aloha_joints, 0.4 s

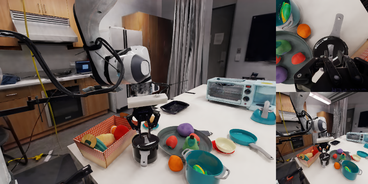R joints -17 12 25 -144 -24 151 -28, 443 54 114, -3 -12 -99, -84 54 -4, 34. Camera 117 -318 433, 60 75 -26, 78 -63 -3
[-0.302, 0.202, 0.428, -2.520, -0.425, 2.628, -0.495, 0.39]

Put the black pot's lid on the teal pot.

[-0.282, 0.236, 0.404, -2.508, -0.482, 2.670, -0.440, 0.39]
